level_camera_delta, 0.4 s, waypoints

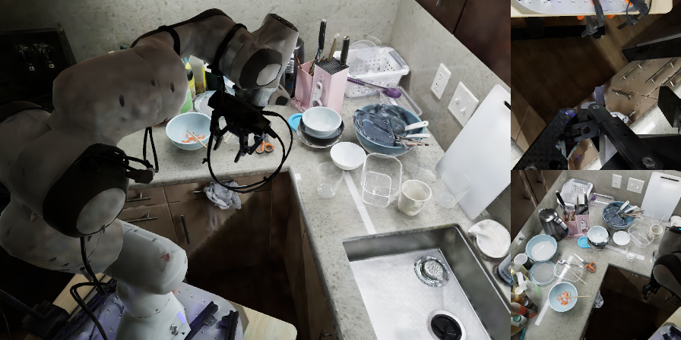R -70 658 674, -37 92 -15, -86 -28 44, 56. Camera 1015, 0 73 68, 100 0 0

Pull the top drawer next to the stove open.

R378620548516535522468
